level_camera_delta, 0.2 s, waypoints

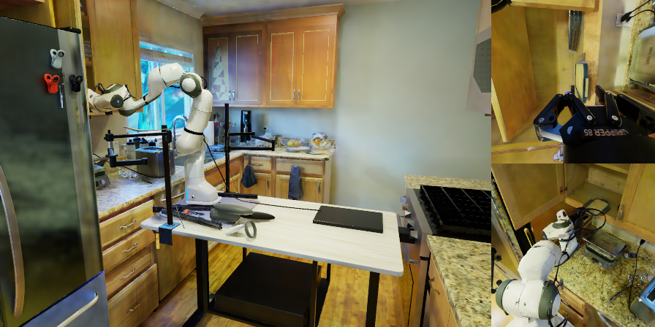R -942 56 1811, -87 10 49, 9 99 -5, 50. Camera 578, 0 20 98, 100 0 0

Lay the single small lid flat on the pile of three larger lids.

R476505519499500499500
